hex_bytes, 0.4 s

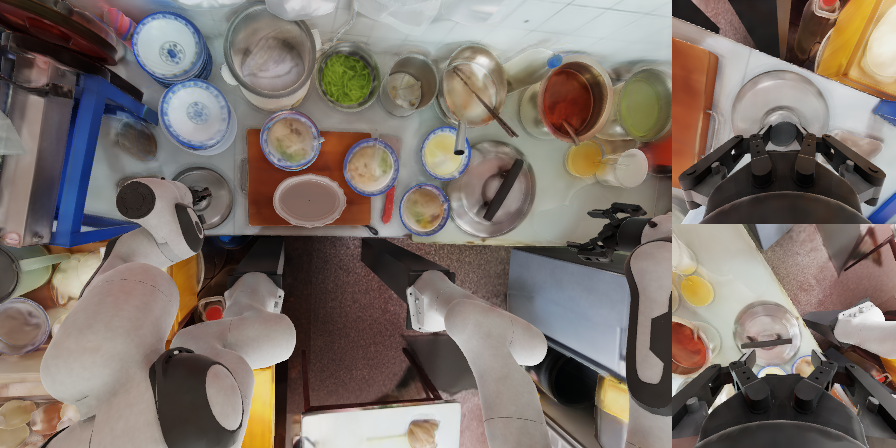R 691 619 -81, 0 100 -1, -59 -1 -80, 85. L -284 908 -9, -1 100 0, -95 -1 -31, 38. Camera 969, 14 99 -9, 99 -14 0

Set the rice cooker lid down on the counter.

8008008008008008000048097FF804800800800FFD
